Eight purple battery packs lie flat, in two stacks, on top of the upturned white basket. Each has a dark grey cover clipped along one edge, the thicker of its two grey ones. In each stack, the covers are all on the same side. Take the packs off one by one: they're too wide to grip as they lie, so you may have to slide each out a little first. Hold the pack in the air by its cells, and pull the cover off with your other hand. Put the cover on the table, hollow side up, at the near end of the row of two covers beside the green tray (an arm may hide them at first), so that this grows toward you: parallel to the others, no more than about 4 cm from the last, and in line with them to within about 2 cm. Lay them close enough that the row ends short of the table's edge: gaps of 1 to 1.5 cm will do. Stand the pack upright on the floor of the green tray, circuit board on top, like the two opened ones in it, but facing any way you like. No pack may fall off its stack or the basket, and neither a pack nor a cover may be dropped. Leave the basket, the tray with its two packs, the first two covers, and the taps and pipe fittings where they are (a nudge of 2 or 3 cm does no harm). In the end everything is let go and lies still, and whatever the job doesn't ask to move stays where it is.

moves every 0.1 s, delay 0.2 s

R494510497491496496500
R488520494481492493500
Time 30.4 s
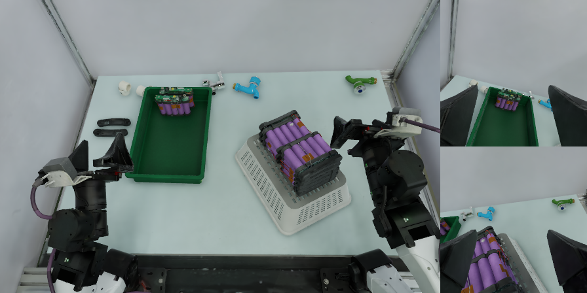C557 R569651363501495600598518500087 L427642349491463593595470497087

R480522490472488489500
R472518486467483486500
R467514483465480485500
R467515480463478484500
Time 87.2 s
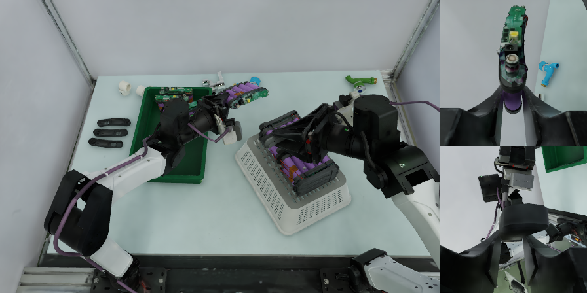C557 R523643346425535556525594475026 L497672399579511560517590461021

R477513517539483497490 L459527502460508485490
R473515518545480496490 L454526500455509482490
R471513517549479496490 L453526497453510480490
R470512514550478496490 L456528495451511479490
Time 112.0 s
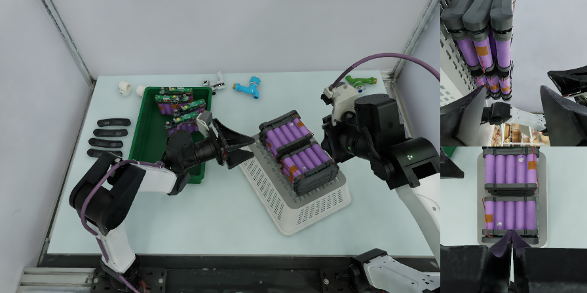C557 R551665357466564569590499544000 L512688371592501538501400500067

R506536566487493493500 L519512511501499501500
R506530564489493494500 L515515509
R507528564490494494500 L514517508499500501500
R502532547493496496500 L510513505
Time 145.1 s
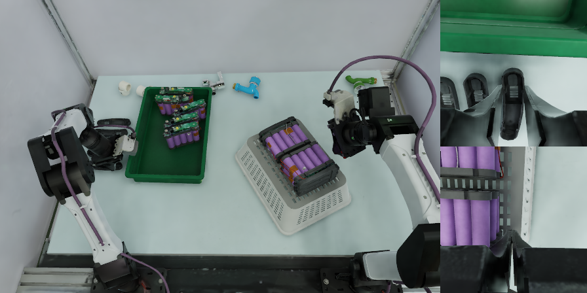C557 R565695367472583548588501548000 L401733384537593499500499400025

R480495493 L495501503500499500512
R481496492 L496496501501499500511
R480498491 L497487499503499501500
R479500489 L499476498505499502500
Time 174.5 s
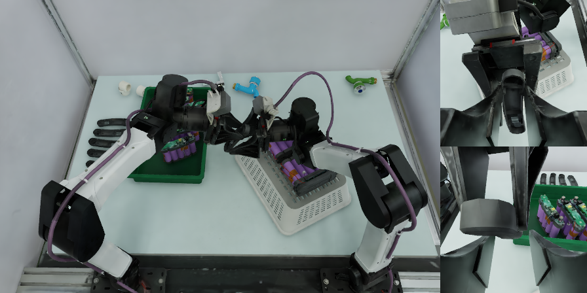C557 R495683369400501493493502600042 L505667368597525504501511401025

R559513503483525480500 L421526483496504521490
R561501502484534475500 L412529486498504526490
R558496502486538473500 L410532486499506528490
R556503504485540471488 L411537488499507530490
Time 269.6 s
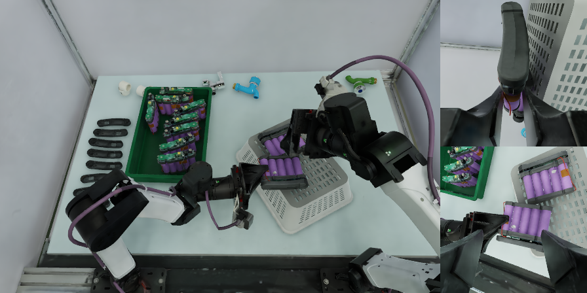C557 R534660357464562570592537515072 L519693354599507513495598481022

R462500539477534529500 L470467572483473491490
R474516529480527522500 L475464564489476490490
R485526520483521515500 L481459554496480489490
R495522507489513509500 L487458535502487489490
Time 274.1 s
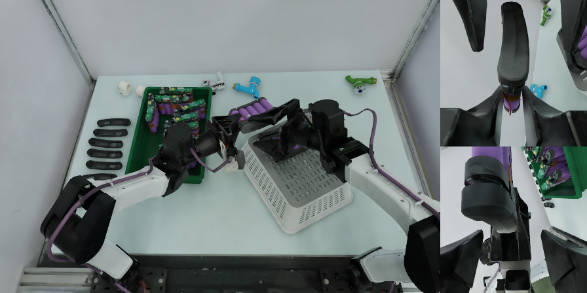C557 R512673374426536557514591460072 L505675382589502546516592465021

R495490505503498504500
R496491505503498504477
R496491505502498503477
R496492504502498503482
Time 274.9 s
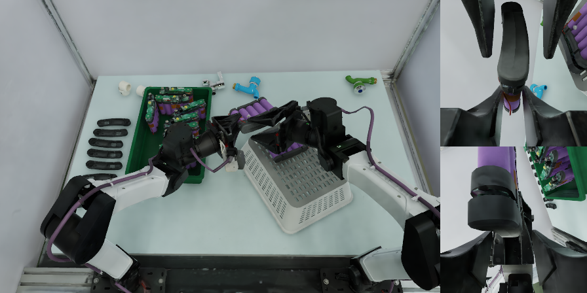C557 R511672374425534557513592462049 L505675382589502546516592465021

R500497501500500501460
R500500500500500500460
R501502500500500500462
R501500500501501500476 L501502499
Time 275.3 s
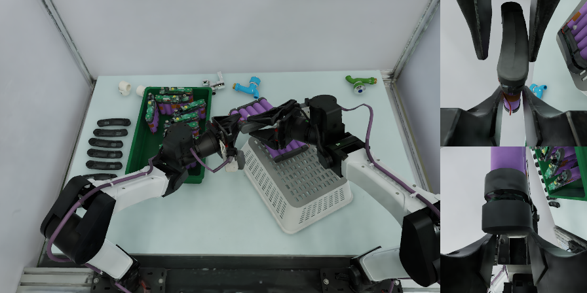C557 R510671375424533556512592462026 L505675382589501546517592465021

R501500500501501500476 L501502499
R501500500501501500476 L500502499
R503498496 L499503502499499501490
R504497492500501500490 L498504505
R508495485 L496506509499497502490
R511493478499501500490 L494508514499495503490
R514490471 L491510519499494503490
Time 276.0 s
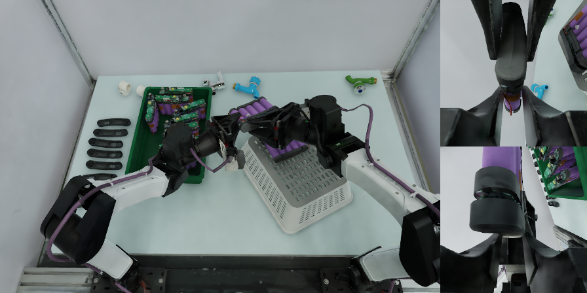C557 R510671375424533556512592462026 L505675382589501546517592465021

R515489467 L487514527498490504490
R516488463498499499490 L481518536497486505490
R516493462496499498490 L481515536498486505490
R515506462492499496490 L486503532501489504490
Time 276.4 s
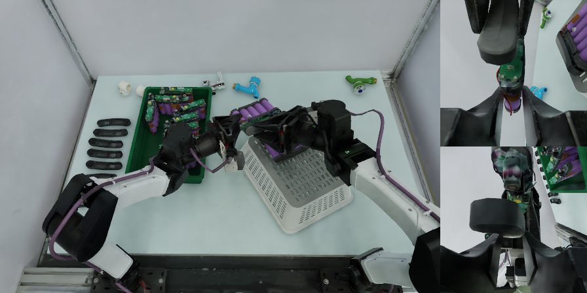C557 R514665369424529558510593466026 L504677384589503546516592464021

R515514462490499495490 L489493530504491502490
R515515462489499495490 L491487530506492502490
R516513461490499495490 L490486532506491501490
R515510463492499496490 L490486531506491501490
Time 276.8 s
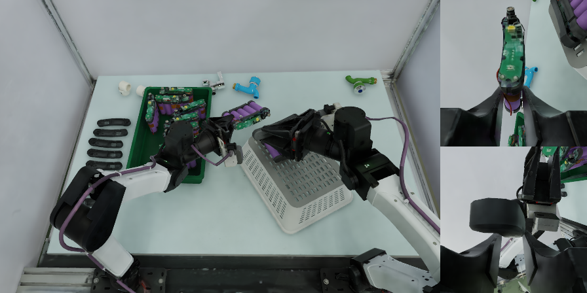C557 R518658359423526559508595468026 L500686390584511554514590460021

R514508465494498496490 L490487531505491500490
R504509479506495496490 L481486526499490494490
R495511493518492495490 L472483522494488487490
R484519504531487492490 L457483519486483479490
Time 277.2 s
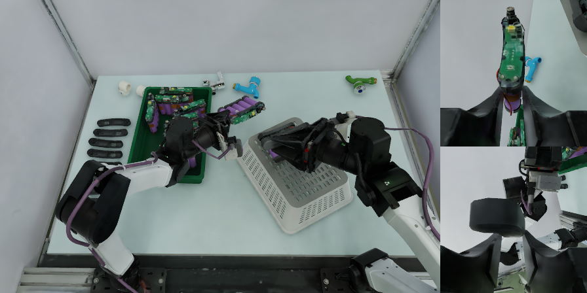C557 R522653349423525559508595470026 L497688396579513559515591460021

R478520509542484491490 L445485516480479473490
R474520509550481491490 L436486512476477469490
R472521508553480491490 L431486508475475467490
R470522506554479490490 L432486507474475466490
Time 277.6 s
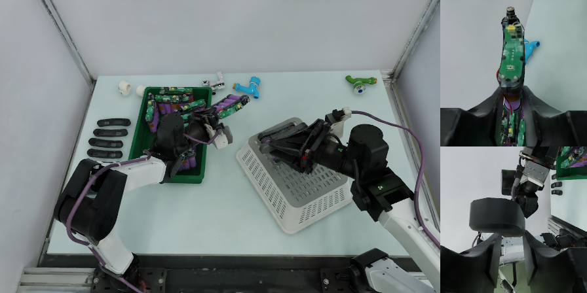C557 R519659352418513556515599500026 L483691402569514571537577448021

R470519503556478491490 L434491505472476467490
R471520503556478491490 L435498503470477467490
R472525502555478491490 L436503502469477467490
R473528503554478491490 L438501502470478468490
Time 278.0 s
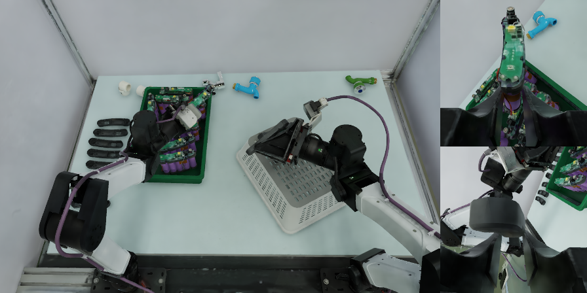C557 R511667357409499542520587544026 L461689405553516583570548447021

R474529503553478491490 L441496503472479468490
R474526507553478491490 L450481508482482473490
R474521510553477492490 L458468511491485478490
R475519513551478492490 L477470508497492486490
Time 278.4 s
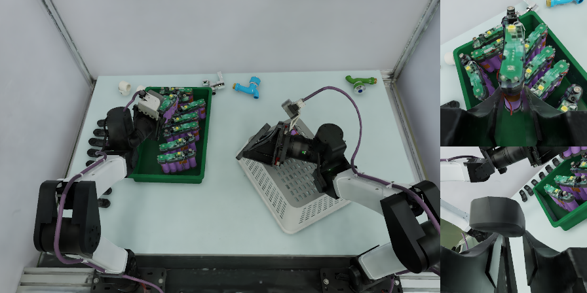C557 R504679361403495522515559579026 L440695406536530588591512459021

R476522514548478492490 L493473505500498491490
R479520512538483493490 L503475504502501494490
R482518511528487494490 L505476503503502496490
R488516504515491495490 L505474505504502497490
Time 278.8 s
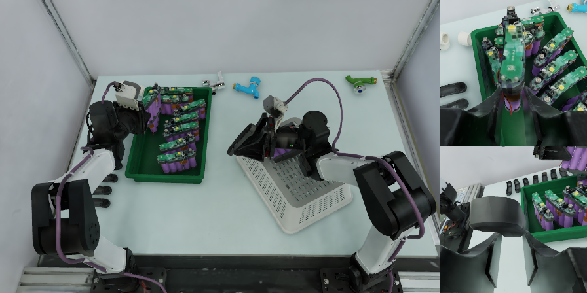C557 R498683368400496501501514599026 L433694407530532590595501468021

R492515499506494496490 L505473505505503497490
R494514495500496496490 L505474505505503498490
R495513494497497496490 L504479503505502498490
R495512495495498496490 L502488500
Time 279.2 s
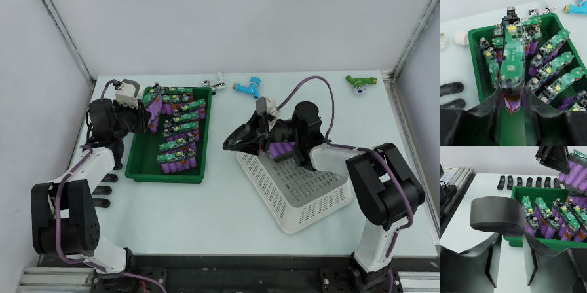C557 R496684370400498495495498600026 L434692408532532589594499467021

R495512495495498496490 L500496499
R495510496495499497490
R497508497495499498490 L499504500
R499506499496500498490 L498503500
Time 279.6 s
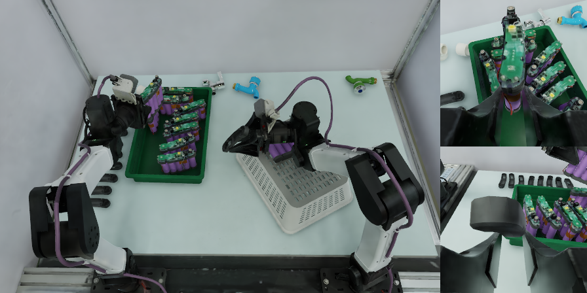C557 R495685369400499494494498600026 L435687408534528590594499465021

R500504500497501499490 L498504500
L498503500
L498503500
R500498501 L498503500
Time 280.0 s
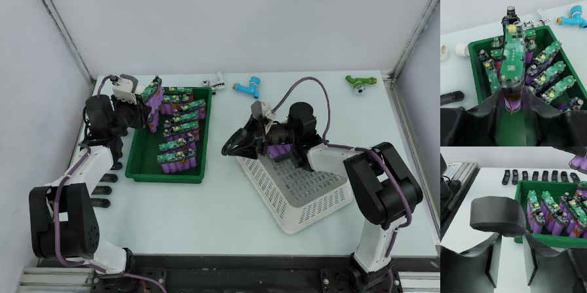C557 R495687368400501493493502600026 L435687408534528590594498465021

L499503500
L499503500
L499503500
L499503500
L499503500
L499503500
L499503500
L499503500
L499503500
L499504500
L499504500
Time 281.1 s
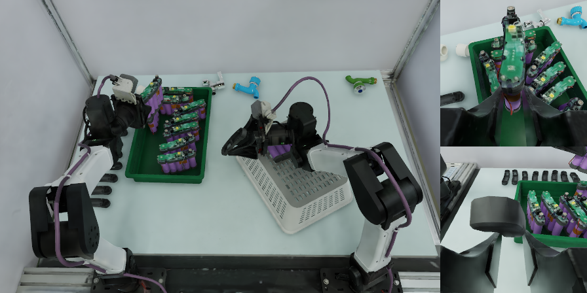C557 R495687369400501493493502600026 L435687408534527590594499465021

L499504500
L499504500
L499504499
L498507498500500501490
L497511496502500501490
L497519498503500501490
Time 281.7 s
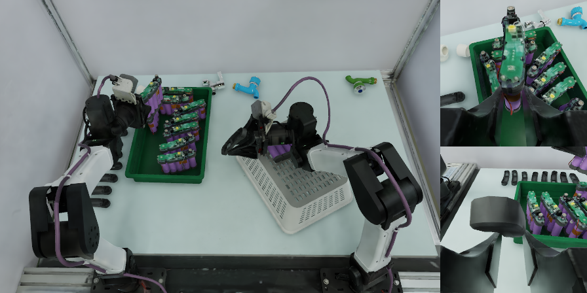C557 R495687369400501493493502600026 L435687408533527590594499466021

L498525500504500501490
L500529503504501501490
L500532505504501501490
L500533504504501501490
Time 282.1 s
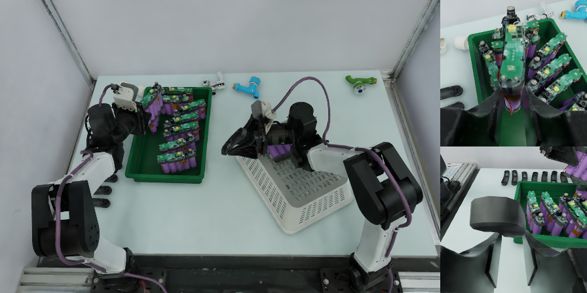C557 R495687369400501493493502600026 L434694407532527591594499467021

L500531504505501501490
L501529504505501501490
L501527504505501501490
L501523504504501501490
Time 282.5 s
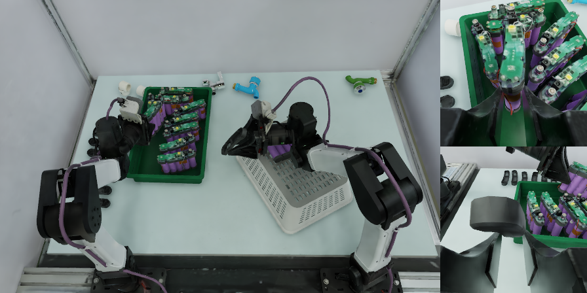C557 R495687369400501493493502600026 L433708406532528590594498467021

L501519503503501501490
L501515503503501501490
L501513503503501501490
L501516502503501501490
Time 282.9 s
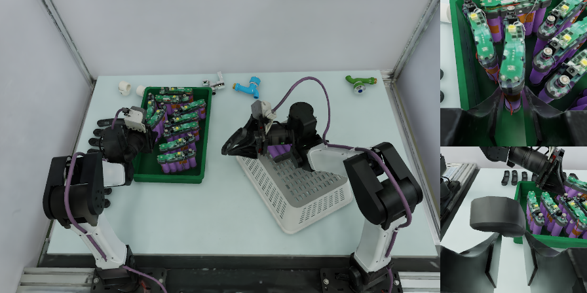C557 R495687369400501493493502600026 L433717406532528590594498467021

L501519501
L501519498499501501490
L501519495496501500490
L502517493494501500514
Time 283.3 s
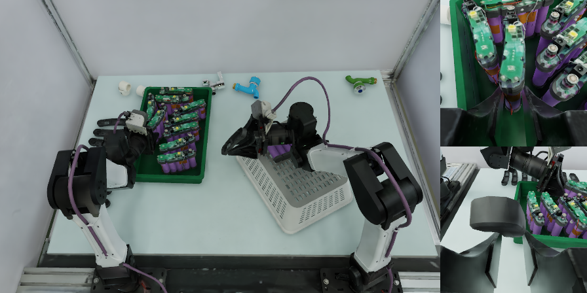C557 R495687369400501493493502600026 L433720408532524592594500467021

L502516493493501500510
L502515493493501500509
L502520491491501500500
L501518483486502500500
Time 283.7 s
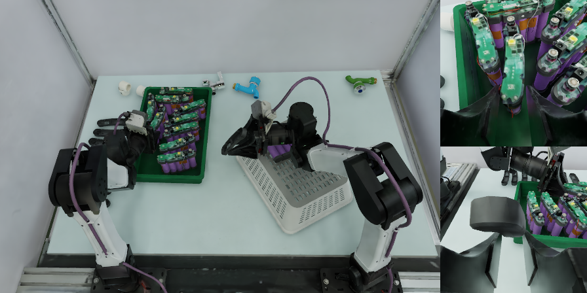C557 R495687369400501493493502600026 L433718409532520593594502467031

L500514475483502499500
L500496468480502499500
L501483464478503499500
L514476458477510502540
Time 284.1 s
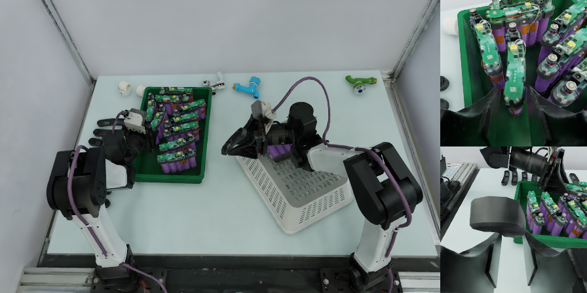C557 R495687369400501493493502600026 L432713408532519593594502467031

L526476456476517504540
L547485452476528509538
L564495446475537512511
L577504438474542514507
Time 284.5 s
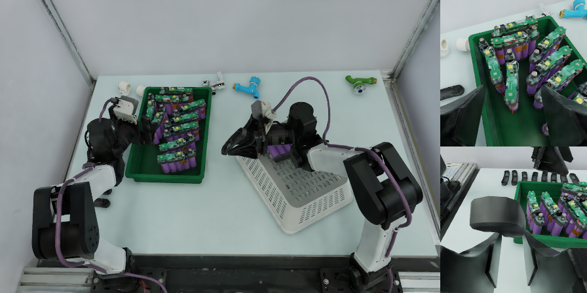C557 R495687369400501493493502600026 L433693402536520591593505463070

L580507434473545515500
L576504432474544516500
L571499430476544517500
L568497428476543517500
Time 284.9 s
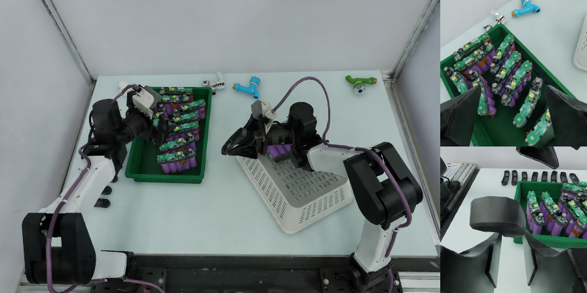C557 R495687369400501493493502600026 L453681393561531573573514433079

L566499427475543518500
L562503429474541519500
L558505430474540521500
L548505437477534519500
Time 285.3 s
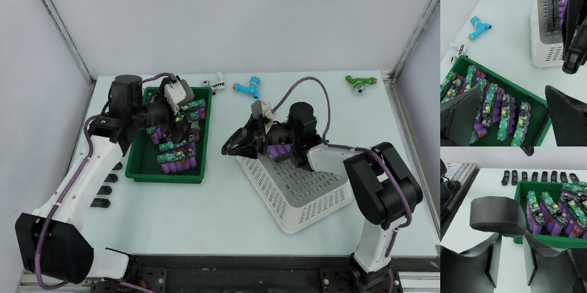C557 R495687369400501493493502600026 L476667382578542546540522411079

L539504445480529517500
L528515460484519512500
L523522472486511508500
L519532477486506507500
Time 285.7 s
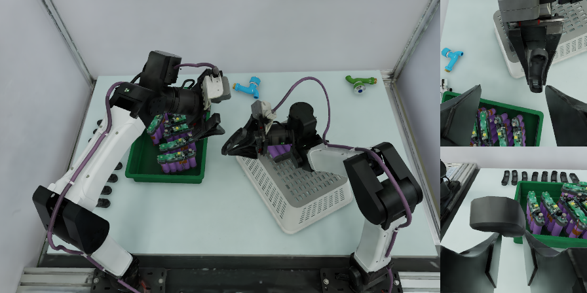C557 R495687369400501493493502600026 L496657373582553519507523403079

L519535480486504507500
L520539482485503508500
L518544483484502509500
L508545484484500511500
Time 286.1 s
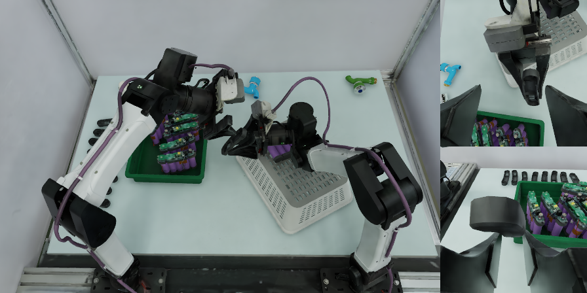C557 R495687369400501493493502600026 L502658372584552516503524403079

L499544484484499513500
L493539484485498512500
L492536483485499512500
L493535481485500511500
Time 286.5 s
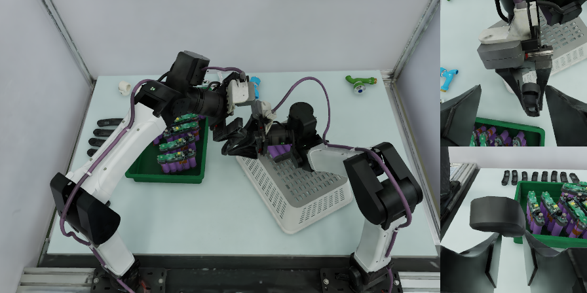C557 R495687369400501493493502600026 L506661372583553516503524403079

L494534480485501510500
L494534480484501510500
L494534479484501510500
L494533480485501510500
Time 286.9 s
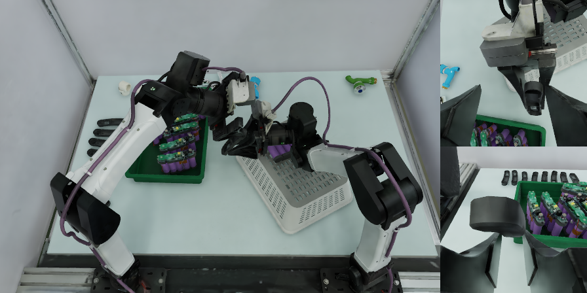C557 R495687369400501493493502600026 L506661373582554517504524403079

L493529481486501509500
L491521483489500508500
L491512487492500506500
L492507489494500504500
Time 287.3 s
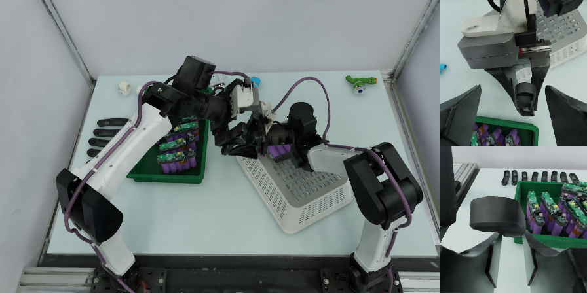C557 R495687369400501493493502600026 L506668370580559511502516401079

L494504492496500503500
L497501495
L499499498
L500497500
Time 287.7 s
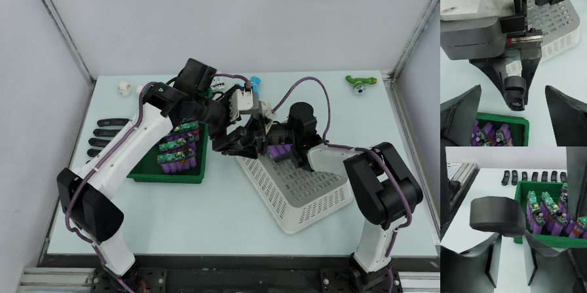C557 R495687369400501493493502600026 L504670368577563508502511401079

L501496501
L501496502
L501496502
L501496502
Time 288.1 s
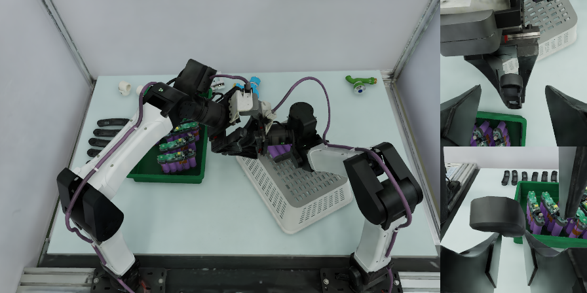C557 R495687369400501493493502600026 L504671367577564507502510400079

L501496502
L501496501
L501496502
L501496502
L501496501
L501496501
L501496501501500499460
L501496501501500499460
L501496501501500499460
L501497501501500499460
L501498501501500499463
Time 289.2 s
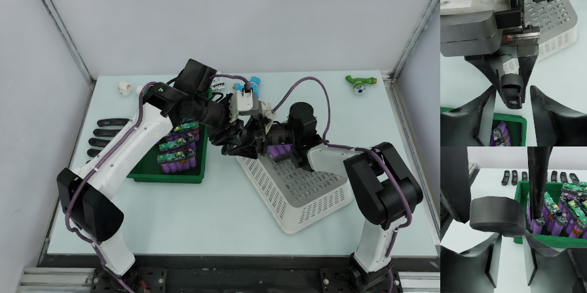C557 R495687369400501493493502600026 L504670367577564508502510401039

L500499500500500499475
L500499500500500499476
L500499500500500499476
R500500500500500500517
R500500500500500500517
R500500500500500500517
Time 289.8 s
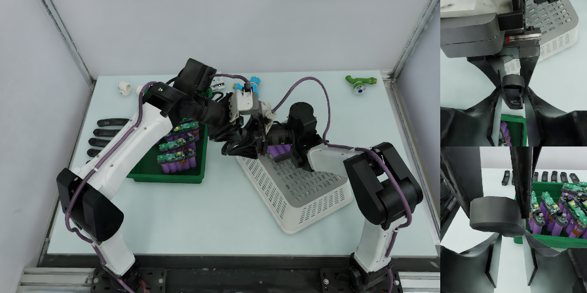C557 R495687369400501493493502600026 L504670368577563508502511401025

hold
L499501498
L499502497
L499501497
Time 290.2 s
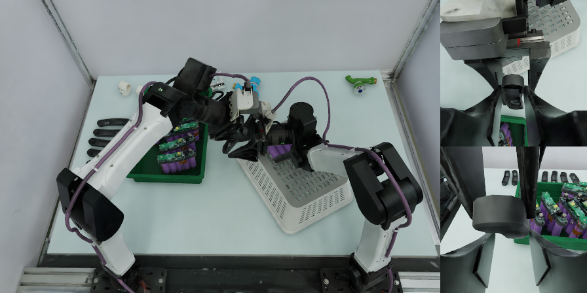C557 R495687368400501493493502600042 L505669368578562509502512401025

R513503500498500499500 L483502493499502502490
R527507501496501497500 L467502489498502504490
R546513504490513488500 L442512482500502513490
R560517508484525480500 L422522479502501521490
R563511510484535475500 L412533476503501528490
R560507510485540472500 L408540476504501532490
R558513511484542471488 L406543477504500534490
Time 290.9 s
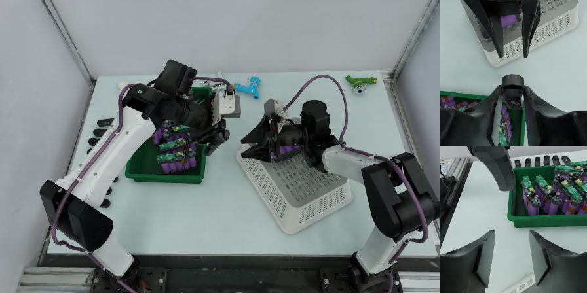C557 R508685370401511511512510599042 L487669364571569512502515401025

R560517513482543471488 L404544478504500535490
R562515516483544471491 L404542479504501535490
R564508518486544472500 L404540479505501535490
R562503517488543474500 L404539480504502535490
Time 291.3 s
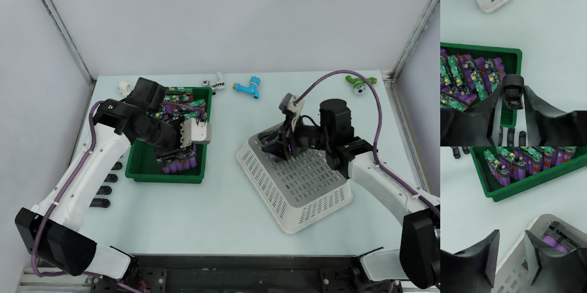C557 R521685370415534540546513588031 L465678359553583518501520402025

R559501514489541476500 L405538480504502536490
R544498513491533482500 L406538482504502536490
R531495512494524487500 L408540484504502536490
R516495508497514493500 L411544489505501536490
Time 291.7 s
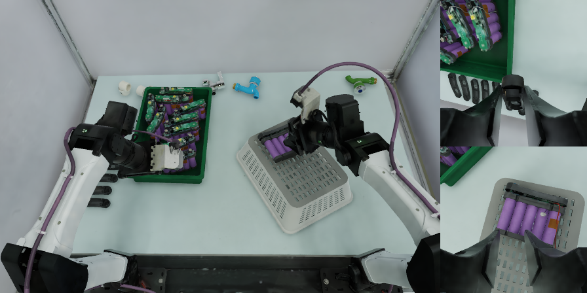C557 R537685374446556563578505562030 L439687353528592526499528404025

R507496507498508497500 L415547494506501537490
R502499507499505499500 L421553495506501536490
R499497507 L426556495505501535490
R497496508 L444557494498501526490
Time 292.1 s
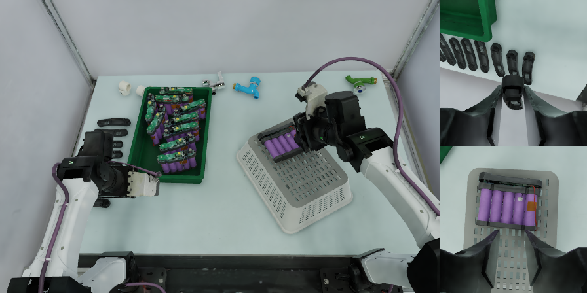C557 R544684375461563567587500550030 L415701347500595532494532406025

R497495508 L460555495491502518490
R497496508 L478549496485503509490
R497497506 L488548491480502504490
R498498503 L492534489483501503490
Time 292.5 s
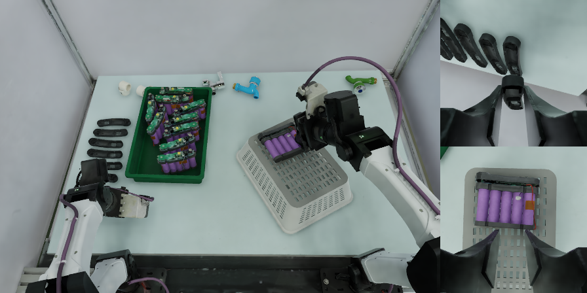C557 R544684375463563568588500548030 L401718344482593532490530405025

R499498502 L493520490489501503490
R499497502 L493509491493501504490
R499498502 L494507490494501504490
R499498502 L494508488493501504490
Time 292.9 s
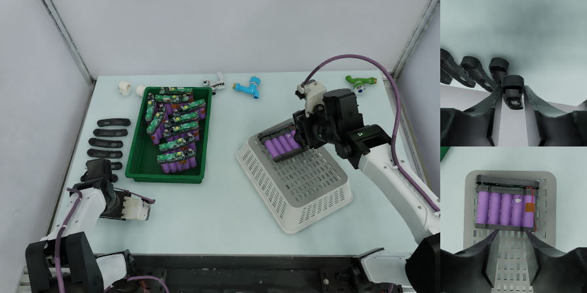C557 R543684376463563568588500548030 L400727344482596522489521403025

R499499501 L494508487492501503490
R499499501 L495508488492501503490
L497506490494501502490
L499504492495501501490
